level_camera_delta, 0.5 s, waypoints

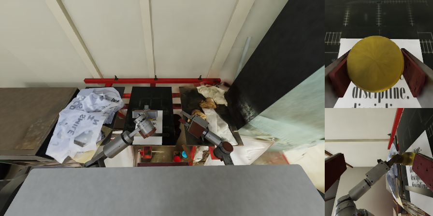R 124 618 370, -75 1 66, 0 100 -1, 84. L -112 703 465, 1 77 64, 100 0 -1, 48. Base. Head 0 54. Camera 795, 0 81 58, 100 1 0

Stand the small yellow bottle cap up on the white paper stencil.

R500500500 L500507499500500500458 E500500
